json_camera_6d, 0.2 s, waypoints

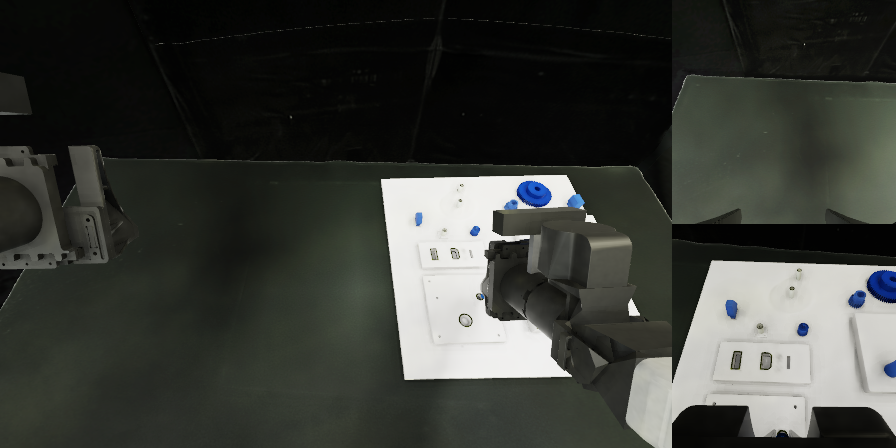R 233 100 514, -1 -21 98, 100 -5 0, 10. L -260 11 365, 1 -25 97, 100 -2 -2, 73. Camera 539, -2 -56 -83
{"right": {"position": [0.233, 0.100, 0.514], "rotation": [-0.047, -0.977, -0.209, 0.999, -0.048, -0.001], "gripper": 0.010}, "left": {"position": [-0.260, 0.011, 0.365], "rotation": [-0.023, -0.969, -0.246, 1.000, -0.020, -0.016], "gripper": 0.073}}

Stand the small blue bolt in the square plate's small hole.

{"right": {"position": [0.232, 0.106, 0.522], "rotation": [-0.047, -0.983, -0.178, 0.999, -0.048, 0.001], "gripper": 0.000}, "left": {"position": [-0.260, 0.011, 0.365], "rotation": [-0.023, -0.969, -0.245, 1.000, -0.020, -0.016], "gripper": 0.073}}
